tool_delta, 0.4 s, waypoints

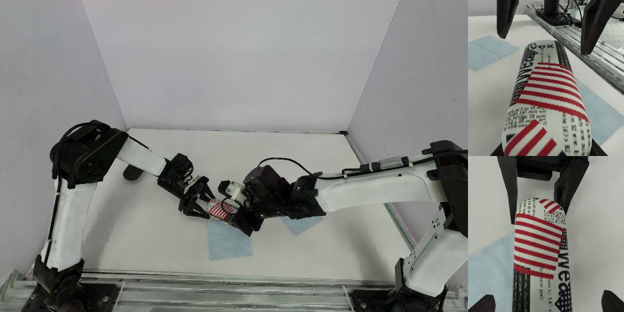R 19 548 392, -53 74 41, 45 -16 88, 81. L -68 598 437, 85 28 -44, -44 -7 -90, 54. Camera 656, 1 65 76, 100 -1 0

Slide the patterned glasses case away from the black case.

R483495527502500498501 L500500500501500500489
